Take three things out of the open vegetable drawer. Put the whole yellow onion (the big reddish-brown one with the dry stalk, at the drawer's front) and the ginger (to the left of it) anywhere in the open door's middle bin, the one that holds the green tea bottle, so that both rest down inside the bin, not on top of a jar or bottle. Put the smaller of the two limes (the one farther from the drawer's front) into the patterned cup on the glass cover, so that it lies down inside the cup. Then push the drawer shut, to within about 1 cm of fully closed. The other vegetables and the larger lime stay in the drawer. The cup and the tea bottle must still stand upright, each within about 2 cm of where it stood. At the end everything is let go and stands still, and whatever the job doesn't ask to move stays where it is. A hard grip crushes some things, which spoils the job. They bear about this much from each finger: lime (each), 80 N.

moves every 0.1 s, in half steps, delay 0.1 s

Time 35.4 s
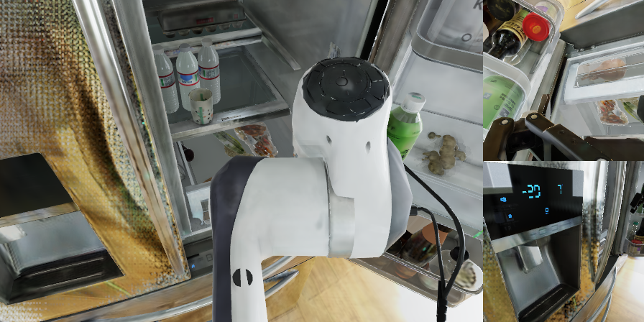C548 R536619341519591536402520501087e521572199

R435582659450484488500
R442586667452482489500
R447588672454482490500
R453592672454482490500
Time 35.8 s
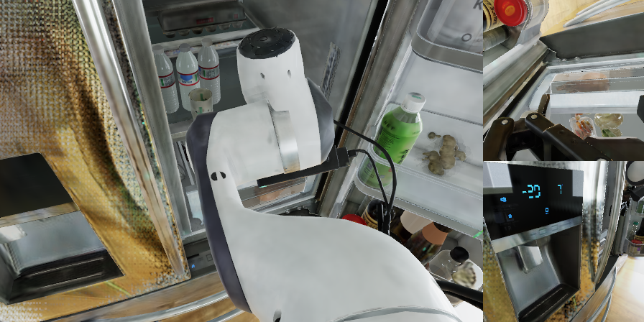C548 R524633361521596518405524482087e527568230

R458594672456484491500
R464602668456484491500
R469608666458484491500
R481610650462482491500
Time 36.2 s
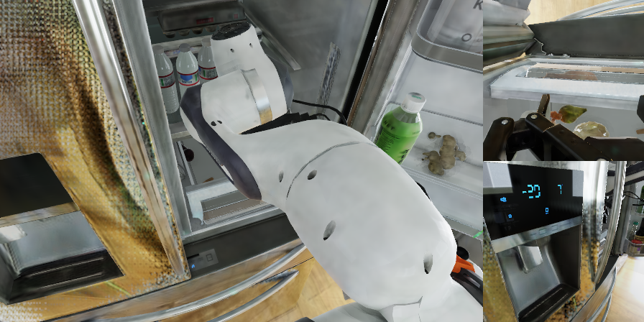C548 R517650379526597498410523463087e532578264

R493598644470484493500
R510556626482490496500
R520556609492496498500
R528556586
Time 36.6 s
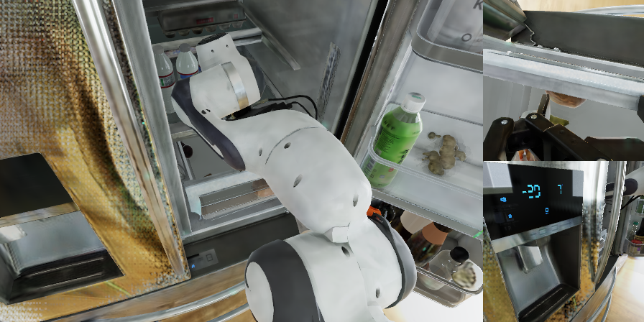C548 R511660391529595486416518448088e529596286

R537556559498506495500
R543554540500508491500
R547552531499510488500
R547552526500510487500
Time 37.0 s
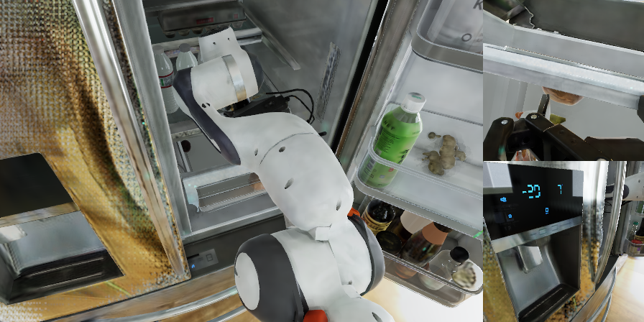C548 R510660396526596486417515447088e526604292

R549552523500508487500
R548552525500508487500
R549552523500508487500
R549552523500508487500
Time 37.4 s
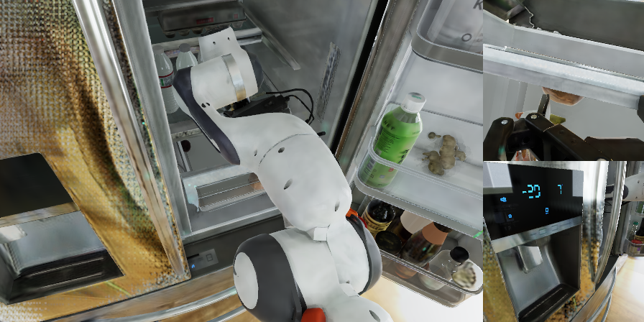C548 R510660396526596486417515447088e526605292

R549552523500508487500
R549552523500508487500
R549552523500508487500
R549552523500508487500
R500500500500500500500
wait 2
R506500501
R513500501
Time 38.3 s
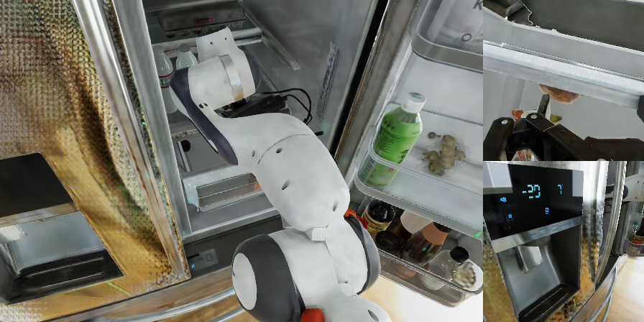C548 R508660395526596486418514445088e525605292

R514500502
R514500502
R510500502
R504500500
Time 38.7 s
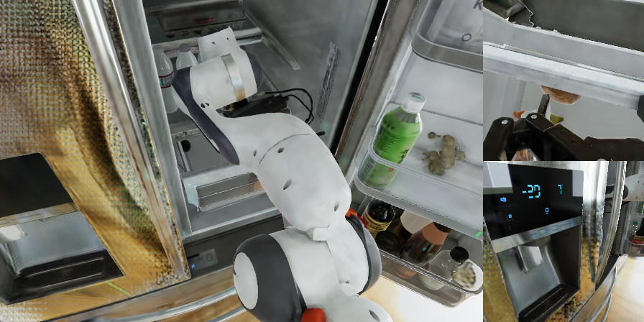C548 R510660396526596486417514446088e526605292

hold
hold
hold
hold
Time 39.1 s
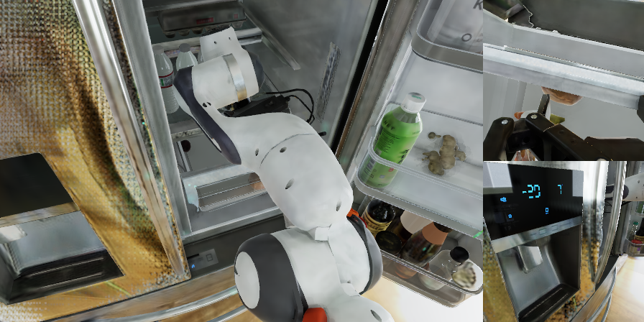C548 R509661396525596486416514447088e526605292

hold
hold
hold
R499494506505504504500
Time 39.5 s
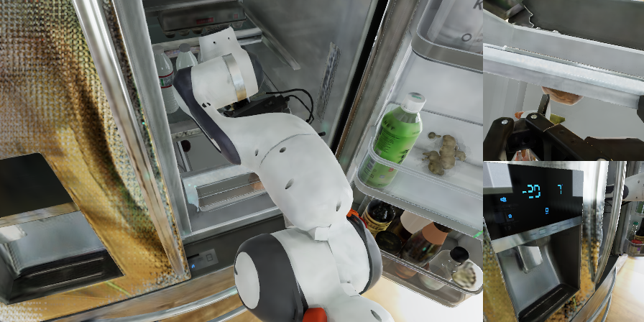C548 R509660396526596486416515447088e526605292

R496488514511508510500
R492488527517512517500
R488488534519516522500
R489498528516516523500
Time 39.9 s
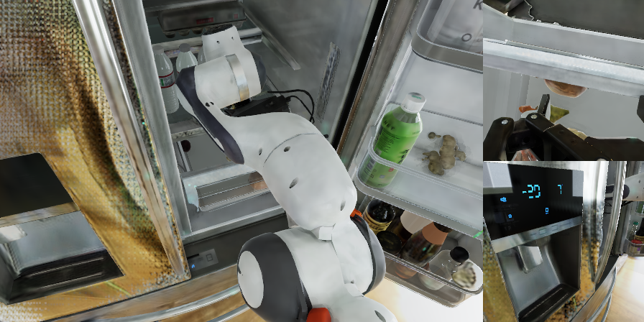C548 R509660400521597491413514452088e528604292

R492510523512516521500
R494524508508510515500
R495532497504506511500
R497528483502502505500
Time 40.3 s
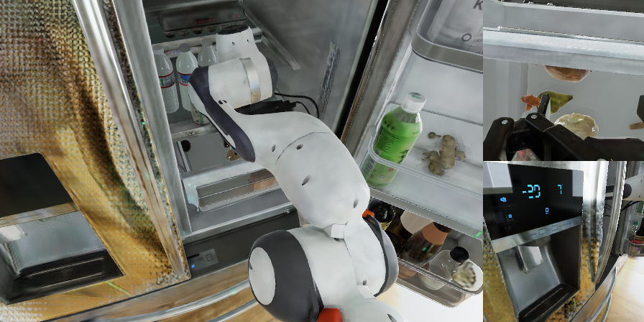C548 R509664404513599496410510458088e531603291

R498520475
R501506470
R505494465
R510488460
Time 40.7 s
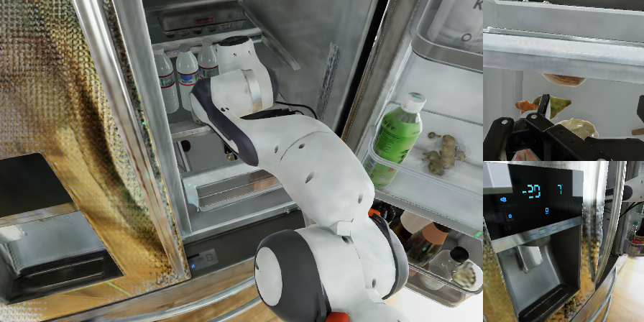C548 R509668402513599496410510458088e533600290

R512486455
R515488449
R514490447
R515492443
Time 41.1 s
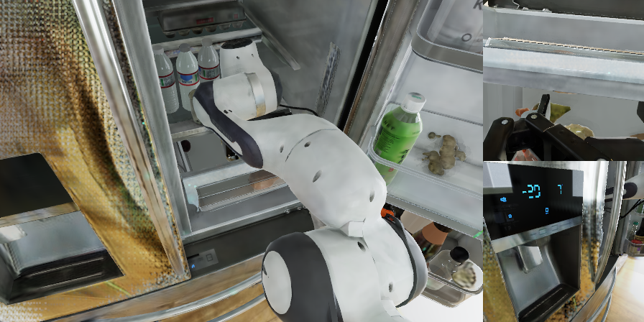C548 R510667399512599497410510458087e535595286

R518492438
R516492441
R514492447
R511492452
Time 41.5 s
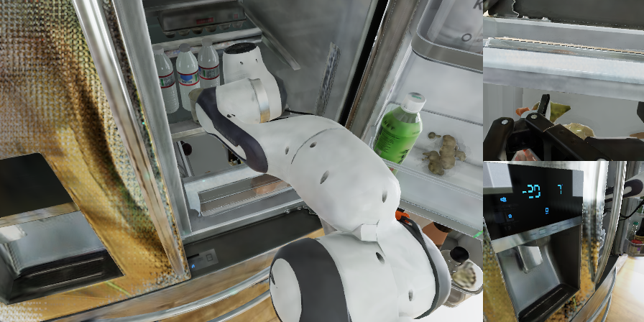C548 R512667394513599497410510458087e537590281

R509492456
R508492464
R505492469
R508492488493498497500
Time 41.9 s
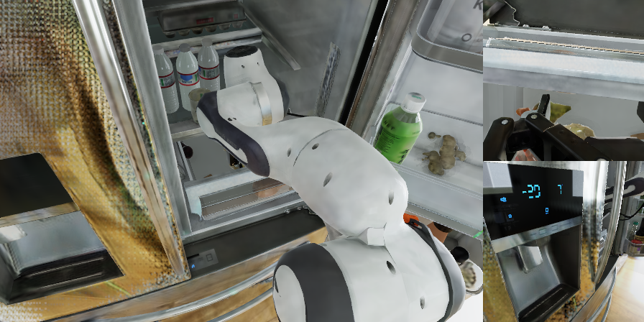C548 R513667391513599497410511458087e537588279

R508494506487496490500
R513494519483492483500
R514496537480490477500
R514500551480490476500
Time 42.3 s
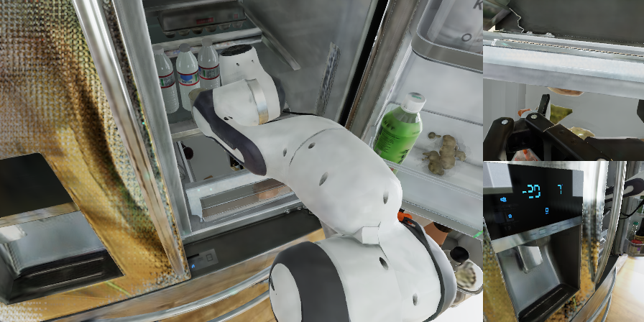C548 R514666391521597492412515456087e535592283

R513504561480488477500
R507506552486492487500
R502506543492494494500
R502500529
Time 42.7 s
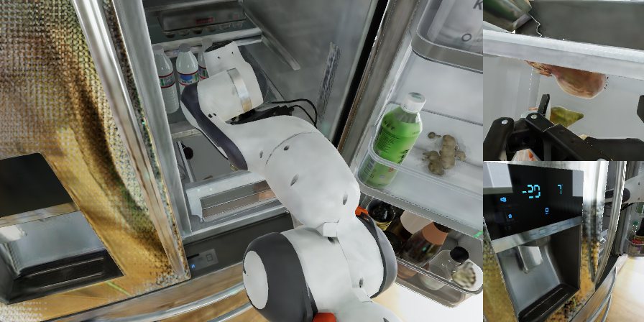C548 R515668396531594485415520452087e528604291

R506490520
R505484513
R505484509
R500488509
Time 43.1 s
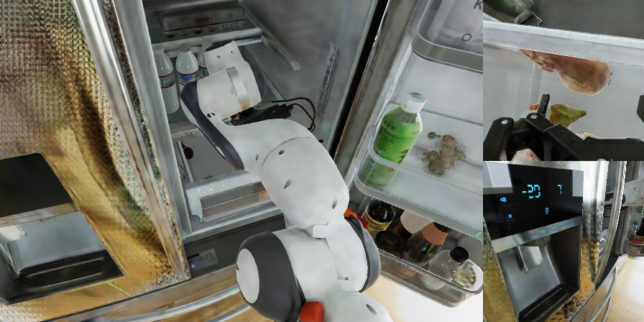C548 R516668398531594484415520451087e526609294

R498492508
R499494506
R501496503
hold
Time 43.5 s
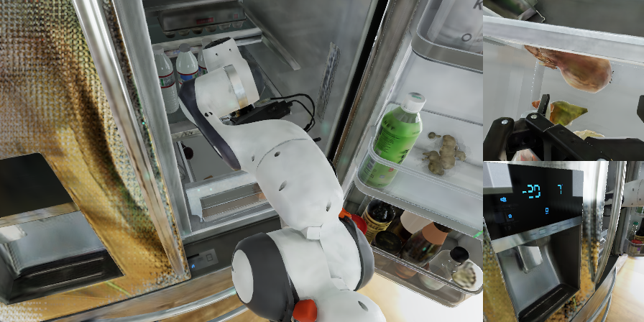C548 R516667399532594485416520450087e525610295

hold
hold
hold
hold
hold
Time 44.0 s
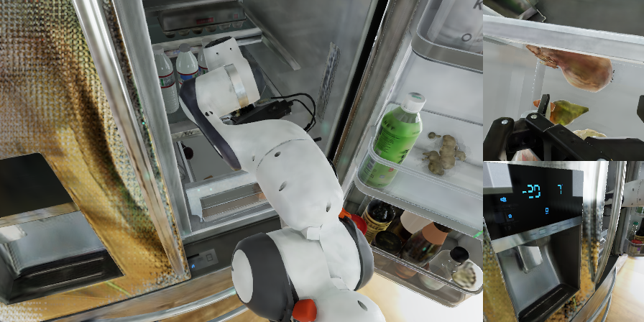C548 R516667399531594485416520450087e525610295

hold
hold
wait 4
R503524499497498501500
R506546501497496501500
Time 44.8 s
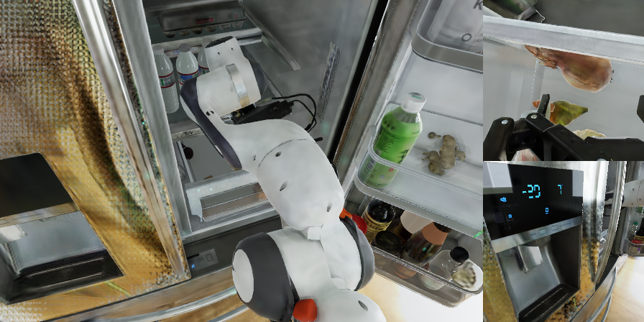C548 R516667399531594484416519450087e526610295

R513578501495492502500
R518600504494488504500
R523608498492484503500
R526608492491482505500
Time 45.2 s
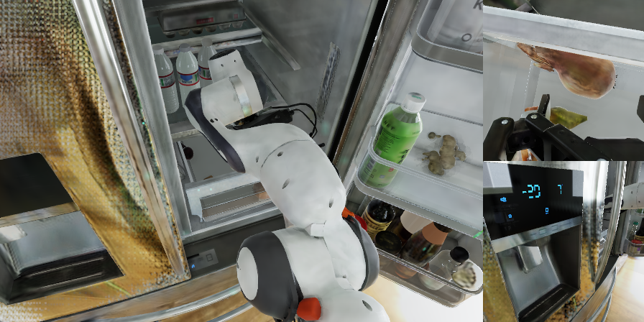C548 R518679398531594482417517446087e528610295

R525592483489480504500
R524576476490480502500
R519558478488482501500
R514548480489482499500
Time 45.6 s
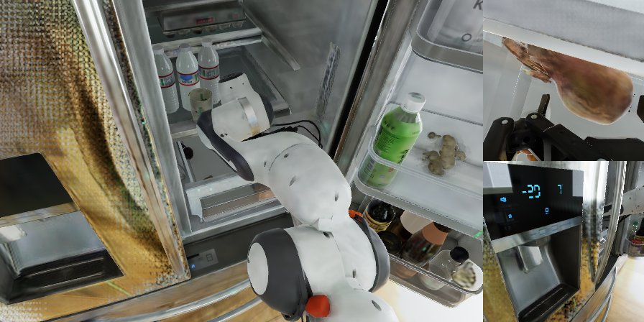C548 R523693395531593478422511439087e531611296

R511536485490482498500
R510534492493484497500
R512530497493484497500
R512526499494486495500
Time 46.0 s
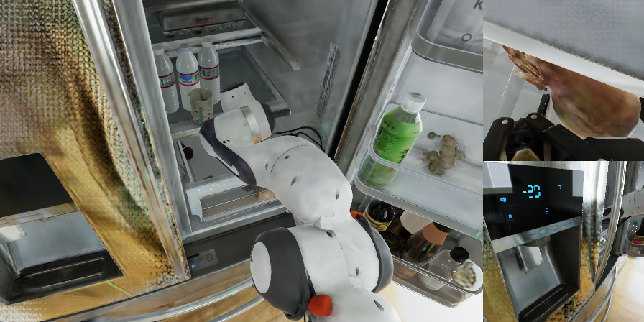C548 R524697392532591475426507433087e532611296

R510520502495488496500
R508514506498492495500
R507506508500494496500
R505502509501494494500
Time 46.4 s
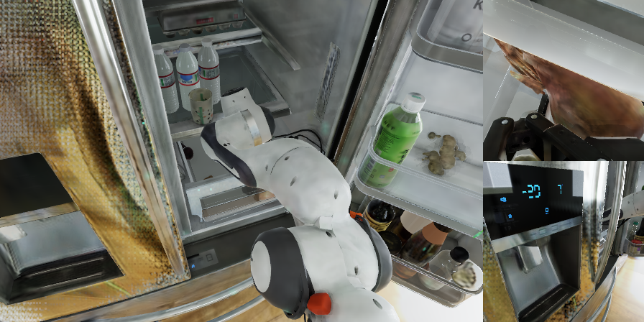C548 R525700391532591473428505431087e532612296

R505500509501494494460
R505500509501496494460
R503500508502496496460
R504502506502498496460
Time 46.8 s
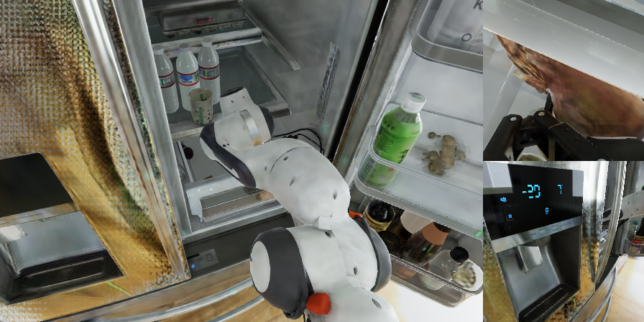C548 R525699392534590474429507430077e532612296

R504504506501498498460
R504504506501500498460
R504504506500500500460
R504504506
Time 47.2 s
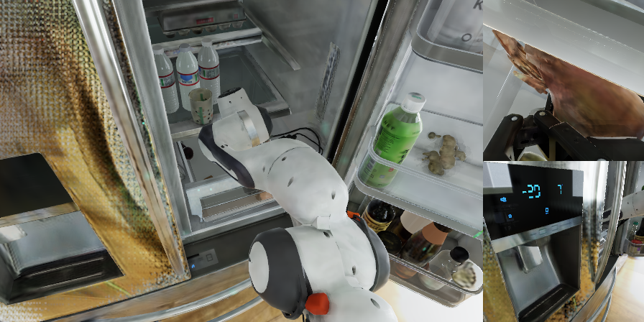C548 R525699392535590474430507429077e532612297

R504504506
R504504506
R496490514507500503490
R487476523513500506490
R478462529515500509490
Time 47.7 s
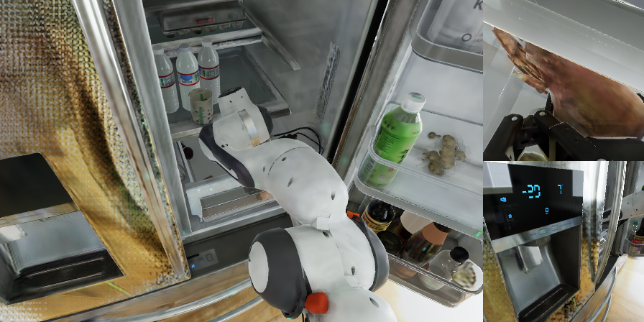C548 R525699393535590475430508429077e531613297

R472450531519498511490
R475452517514500509490
R479458503509500509490
R482464492506500507490
